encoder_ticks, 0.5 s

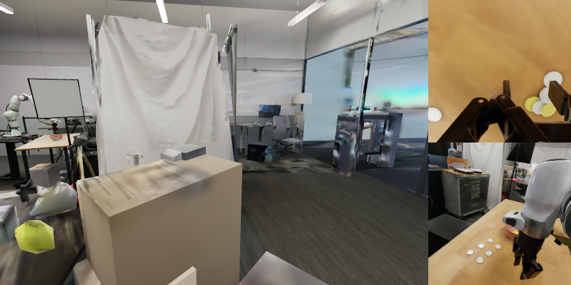R joints 12 23 5 -132 -2 154 -39, 498 165 69, -2 2 -100, -85 53 2, 45. Camera 2899 -3476 615, 7 98 -20, 100 -7 0
2187,2307,2106,551,2025,3800,1601,45

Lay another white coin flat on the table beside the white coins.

2268,2367,2084,511,1972,3906,1685,46
